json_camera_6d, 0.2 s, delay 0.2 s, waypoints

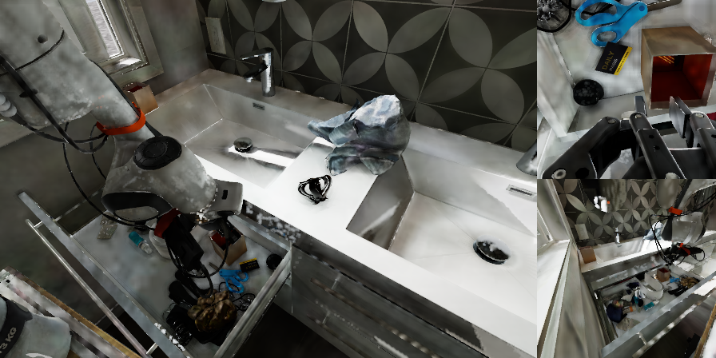R -99 143 674, 21 54 81, -67 -52 53, 25. Camera 446, -6 -71 -70
{"arm": {"position": [-0.099, 0.143, 0.674], "rotation": [-0.710, 0.657, -0.253, -0.671, -0.523, 0.525], "gripper": 0.025}}

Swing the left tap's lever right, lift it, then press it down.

{"arm": {"position": [-0.128, 0.034, 0.563], "rotation": [-0.723, 0.621, -0.303, -0.675, -0.542, 0.501], "gripper": 0.025}}
